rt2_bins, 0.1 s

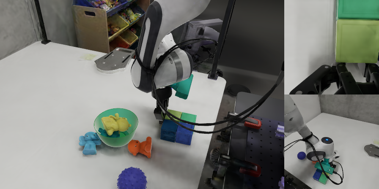R 444 -143 24, -9 0 -100, -8 100 0, 30. Camera 259 519 640, 31 -75 -59, -93 -38 0

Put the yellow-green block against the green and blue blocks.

0 128 128 128 128 128 128 167
